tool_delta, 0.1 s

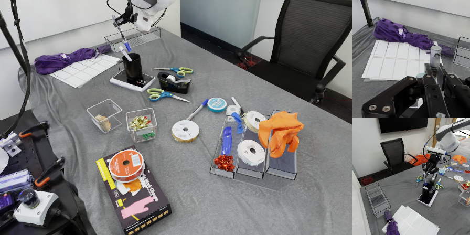R -267 366 1021, -73 49 48, 53 -3 85, 12. Camera 631, -3 67 74, 100 4 0

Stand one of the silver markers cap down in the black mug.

R498505495499497504488
